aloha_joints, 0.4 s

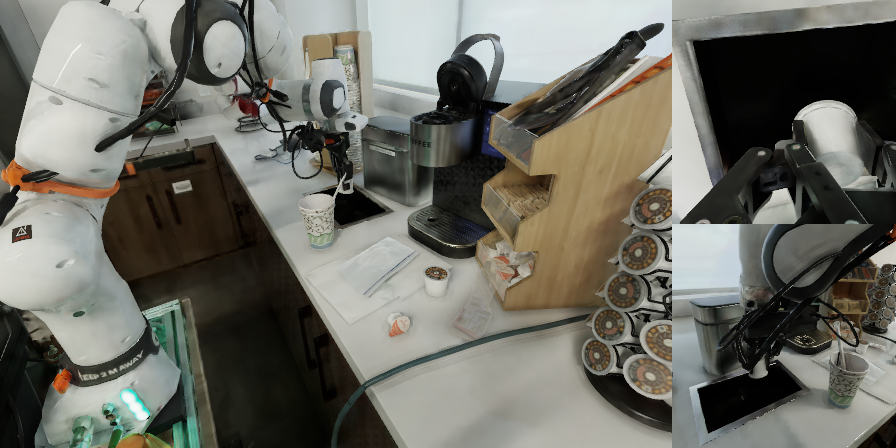R joints 6 33 27 -98 -21 130 49, 598 336 73, 7 1 -100, 12 99 2, 41. Camera 189 -540 487, 34 80 -49, 90 -44 -9
[0.103, 0.570, 0.478, -1.704, -0.369, 2.263, 0.854, 0.47]

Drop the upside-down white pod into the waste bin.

[0.152, 0.604, 0.439, -1.671, -0.428, 2.280, 0.919, 0.02]
